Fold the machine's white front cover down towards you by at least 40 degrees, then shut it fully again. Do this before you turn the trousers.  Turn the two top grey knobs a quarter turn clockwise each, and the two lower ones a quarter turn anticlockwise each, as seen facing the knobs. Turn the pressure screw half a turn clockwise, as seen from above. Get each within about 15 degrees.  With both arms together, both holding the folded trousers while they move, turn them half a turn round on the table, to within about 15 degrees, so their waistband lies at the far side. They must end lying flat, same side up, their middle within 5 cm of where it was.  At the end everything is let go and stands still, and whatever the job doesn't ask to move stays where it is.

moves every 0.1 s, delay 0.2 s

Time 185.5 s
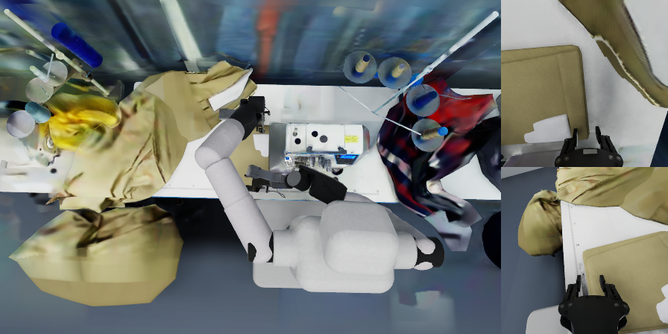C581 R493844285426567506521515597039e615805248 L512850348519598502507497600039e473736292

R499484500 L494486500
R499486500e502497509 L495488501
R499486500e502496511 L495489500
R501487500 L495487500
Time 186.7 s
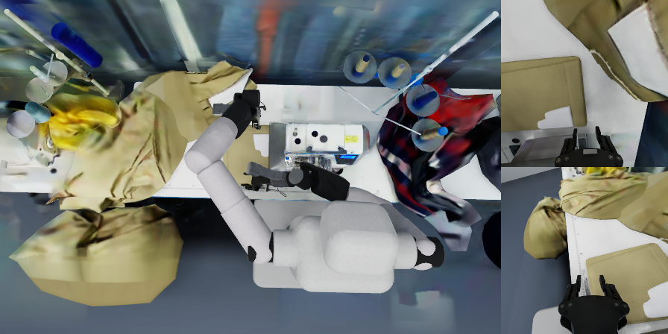C581 R493830285425566506521515597039e616802254 L508838348519598502507497600039e468728288

hold
hold
hold
hold
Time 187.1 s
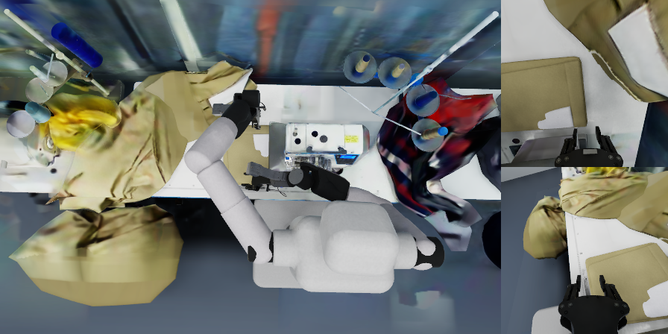C581 R493830285426566506521515597039e616802254 L508838348519598502507497600039e468728288

hold
hold
hold
hold
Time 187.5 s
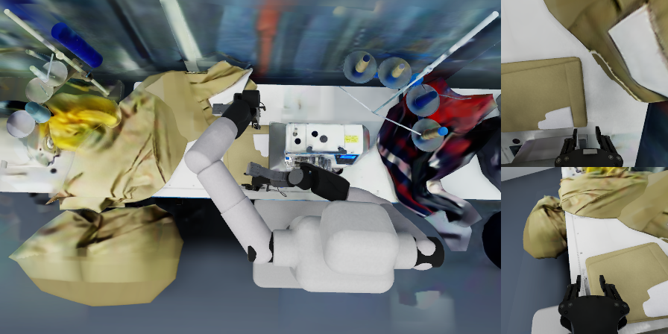C581 R493830285426567506521515597039e616802254 L508838348519598502507497600039e468728288

hold
hold
hold
hold
